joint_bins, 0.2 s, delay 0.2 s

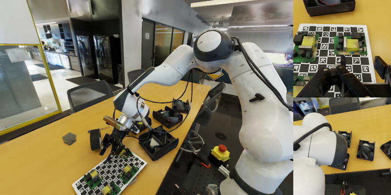R joints -27 43 43 -119 44 147 56, 532 282 78, -8 77 -63, 100 5 -6, 49. Camera 117 462 603, 59 -68 -42, -74 -67 4

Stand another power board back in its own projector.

129 131 127 129 132 129 123 148
